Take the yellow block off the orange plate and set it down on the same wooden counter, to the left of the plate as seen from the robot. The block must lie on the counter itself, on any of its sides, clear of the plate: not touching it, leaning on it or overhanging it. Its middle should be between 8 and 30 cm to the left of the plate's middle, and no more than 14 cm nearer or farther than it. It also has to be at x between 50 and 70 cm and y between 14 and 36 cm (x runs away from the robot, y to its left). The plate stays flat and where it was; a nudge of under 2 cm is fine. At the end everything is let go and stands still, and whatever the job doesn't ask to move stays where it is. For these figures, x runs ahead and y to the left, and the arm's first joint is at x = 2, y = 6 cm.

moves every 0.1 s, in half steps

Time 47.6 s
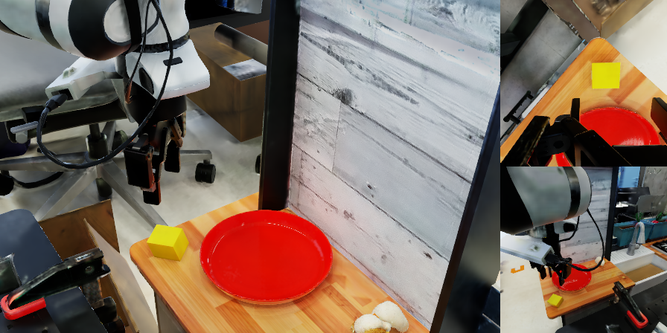C535 R471622421499600500523500597071e431470358

hold
hold
hold
hold
hold
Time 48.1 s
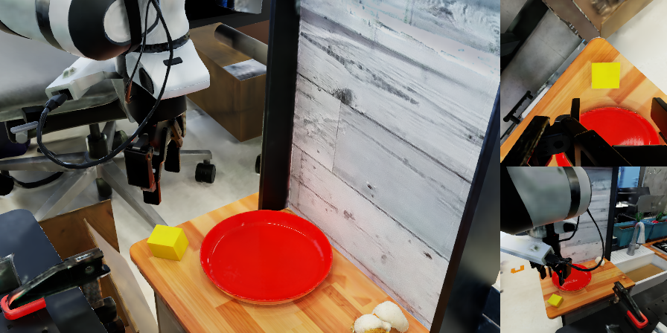C535 R471622421499600500523500597071e431470358

hold
hold
hold
hold
hold
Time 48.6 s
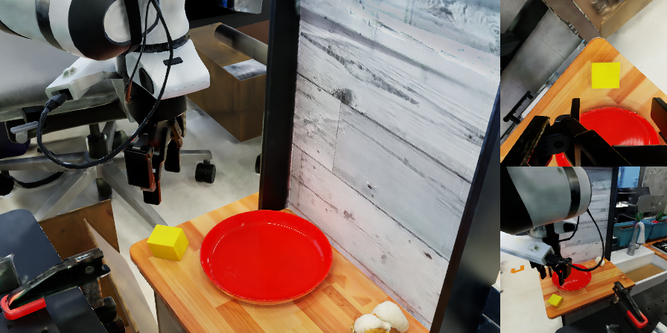C535 R471622421499600500523500597071e431470358

done
